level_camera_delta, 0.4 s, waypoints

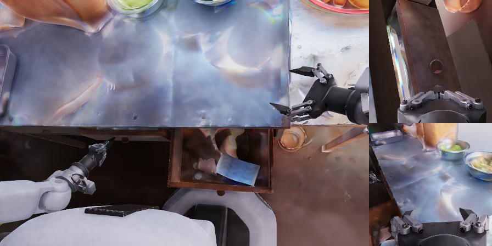R 59 663 234, -68 57 46, 56 0 83, 90. L -536 976 196, 31 64 71, -25 77 -59, 0. Camera 1059, -25 94 23, 97 25 0

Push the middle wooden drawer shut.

R500500500499500499499 L501498516503500499501
